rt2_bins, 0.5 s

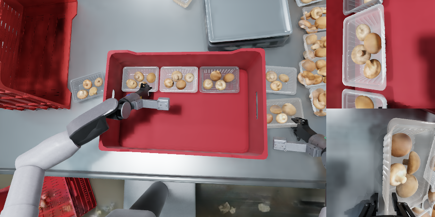R 398 -630 23, 51 4 -86, 86 6 51, 26. L 546 -25 34, 50 -26 -83, -85 2 -52, 7. Camera 304 -201 937, 17 12 -98, 2 -99 -12

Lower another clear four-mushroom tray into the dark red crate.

0 128 128 128 128 128 130 236 129 128 128 128 128 128 161
